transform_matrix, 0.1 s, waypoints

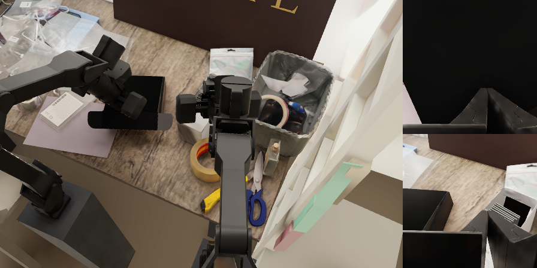R 337 -69 219, 72 53 -45, 53 -84 -14, 0. L 309 181 89, 36 -6 -93, -16 -99 0, 0. Camera -137 -240 882, 47 19 -86, 38 -92 0
right matrix: 0.454 0.529 0.717 0.337 0.138 -0.837 0.529 -0.069 0.880 -0.141 -0.453 0.219; gripper: 0.000
left matrix: 0.919 -0.161 0.359 0.309 -0.149 -0.987 -0.060 0.181 0.364 0.001 -0.931 0.089; gripper: 0.000

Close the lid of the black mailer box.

right matrix: 0.455 0.526 0.719 0.337 0.134 -0.839 0.528 -0.069 0.880 -0.144 -0.452 0.218
left matrix: 0.921 -0.158 0.357 0.308 -0.147 -0.987 -0.058 0.180 0.362 0.001 -0.932 0.085
